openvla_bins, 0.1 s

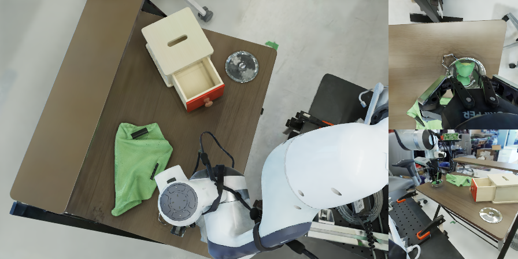R -19 210 1050, 3 23 97, -32 92 -21, 48. Camera 1102, 0 -21 -98

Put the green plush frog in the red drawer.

128 128 128 127 128 128 136
